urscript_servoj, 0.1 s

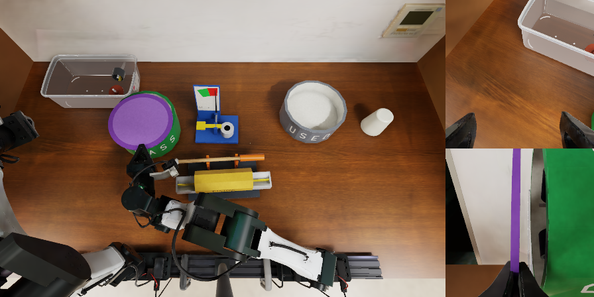R joints 72 145 86 60 61 91, 320 245 127, 98 18 1, 1 3 -100, 5. L joints 45 83 73 -33 12 12, 321 518 259, 65 35 -68, 47 -88 -1, 62. Camera 43 1 785, 39 1 -92, 1 -100 0
servoj([1.2502, 2.5335, 1.5090, 1.0421, 1.0722, 1.5819]) # right
rq_move(240) # right
servoj([0.7898, 1.4569, 1.2711, -0.5724, 0.2018, 0.2045]) # left
rq_move(84) # left

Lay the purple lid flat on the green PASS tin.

servoj([1.2499, 2.5770, 1.5189, 1.0490, 1.0719, 1.5847]) # right
rq_move(255) # right
